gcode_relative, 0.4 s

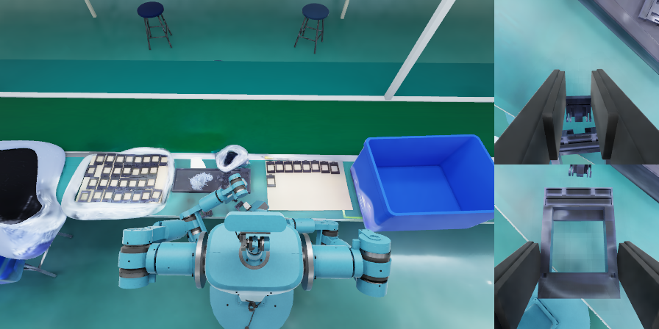R 344 41 45, 40 41 -82, 71 -71 0, 51. L 416 108 46, 10 7 -99, 63 -78 0, 17. Camera -166 12 1403, 51 2 -86, 2 -100 -1

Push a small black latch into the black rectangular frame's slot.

T1 G91 G1 X0.0 Y0.0 Z0.0 A0.0 B0.0 C0.0 S40.0
T2 G91 G1 X-2.9 Y-1.2 Z-2.8 A-0.1 B0.1 C0.0 S2.7
